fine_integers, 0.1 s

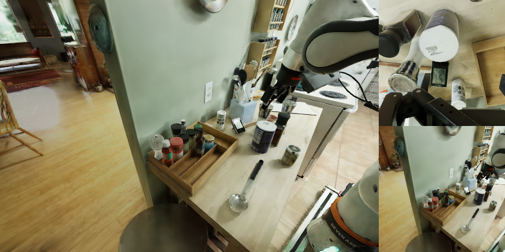R 355 -101 263, 22 -13 -97, 13 99 -10, 88. Camera 109 481 535, 67 -49 -57, -59 -81 0
35528,-10078,26275,1729,28962,-1742,8780

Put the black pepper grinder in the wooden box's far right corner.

35910,-14799,25948,757,28949,-1516,8780
